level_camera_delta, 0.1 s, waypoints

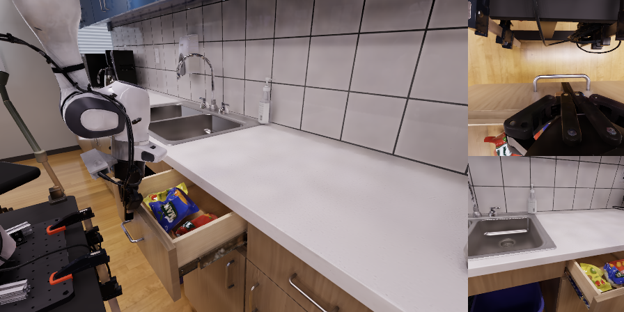R -283 407 564, -13 99 -11, -63 1 77, 0. Camera 339, 0 38 92, 100 -1 0

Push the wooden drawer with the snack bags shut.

R538510531511500488501
